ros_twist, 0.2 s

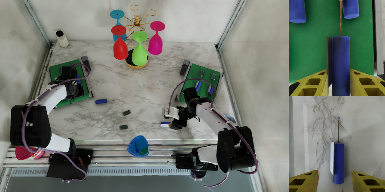R 186 -176 59, 0 49 -87, 100 -1 0, 40. L 322 333 70, 42 14 -90, 35 -94 2, 22. Camera -175 -30 946, 49 0 -87, 4 -100 3

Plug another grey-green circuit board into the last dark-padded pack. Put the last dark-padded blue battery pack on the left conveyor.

right_twist: {linear: {x: 0.000, y: 0.000, z: 0.000}, angular: {x: 0.00, y: 0.00, z: 0.00}}
right_gripper: {position: 0.040}
left_twist: {linear: {x: 0.001, y: -0.001, z: -0.024}, angular: {x: 0.00, y: 0.00, z: 0.00}}
left_gripper: {position: 0.000}
